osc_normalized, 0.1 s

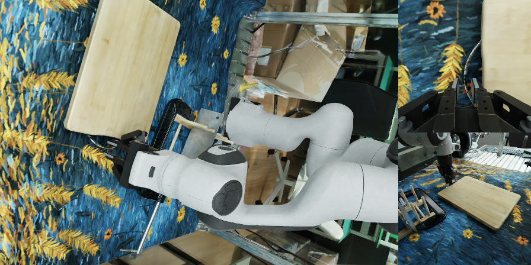R 545 93 27, -1 -1 -100, -15 -99 1, 20. Camera 1067 -76 634, -81 11 -58, -59 -20 78

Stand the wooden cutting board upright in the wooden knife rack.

[-0.001, -0.002, -0.011, 0.000, 0.000, 0.000, 0.55]
